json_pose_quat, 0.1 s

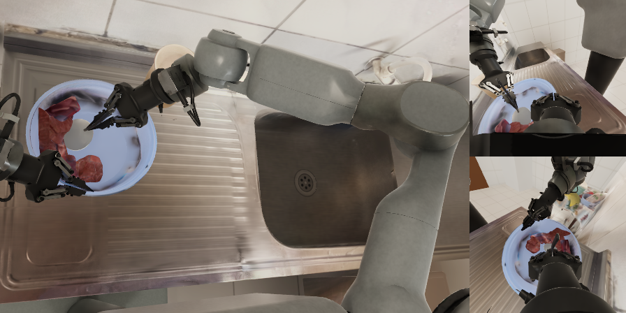R 418 93 205, -24 60 -77, 81 55 18, 6. L 286 96 208, -16 -81 -57, -95 29 -14, 6. Camera 139 213 1020, 25 -46 -85, -7 -89 46
{"right": {"position": [0.418, 0.093, 0.205], "rotation": [0.252, -0.413, -0.844, -0.230], "gripper": 0.006}, "left": {"position": [0.286, 0.096, 0.208], "rotation": [0.331, 0.500, -0.732, 0.324], "gripper": 0.006}}

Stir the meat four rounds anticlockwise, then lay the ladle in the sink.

{"right": {"position": [0.407, 0.102, 0.211], "rotation": [0.255, -0.424, -0.846, -0.198], "gripper": 0.000}, "left": {"position": [0.285, 0.095, 0.208], "rotation": [0.333, 0.499, -0.732, 0.324], "gripper": 0.000}}
